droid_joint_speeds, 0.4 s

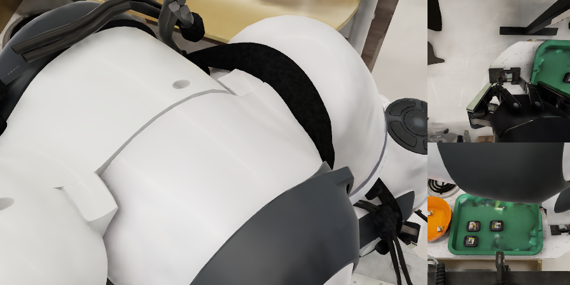R joints -23 57 -3 -104 7 161 -36, 541 -268 32, 1 0 -100, -8 100 0, 52. Camera 153 -209 954, 44 18 -88, 38 -93 0

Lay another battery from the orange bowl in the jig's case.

[0.48, -0.25, -0.01, -0.41, 0.06, 0.16, 0.37, 0.52]
